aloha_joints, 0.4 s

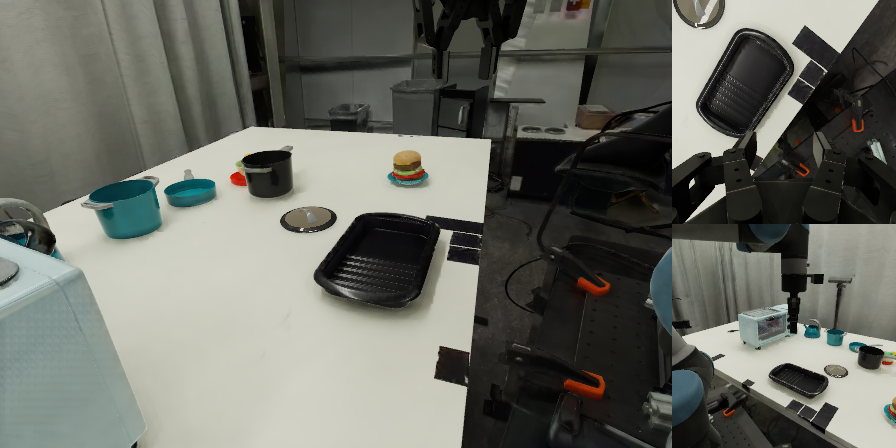R joints -203 -113 114 -91 -91 18, 348 -8 287, -2 -1 -100, -66 -75 2, 51. Camera 182 490 336, 54 -71 -46, -81 -59 -4
[-3.551, -1.973, 1.997, -1.583, -1.583, 0.318, 0.61]

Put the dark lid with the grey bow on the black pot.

[-3.454, -1.657, 1.870, -1.775, -1.577, 0.348, 0.47]
